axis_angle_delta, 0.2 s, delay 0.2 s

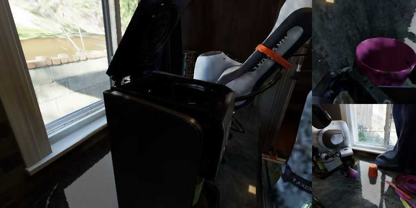R 330 -32 46, 2 -6 -100, 99 11 1, 72. Camera 240 538 446, 41 -83 -39, -90 -44 0

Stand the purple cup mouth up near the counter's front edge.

position: -1.9 2.2 2.0; rotation: 0.99 0.14 0.02 22.6; gripper: 3.2
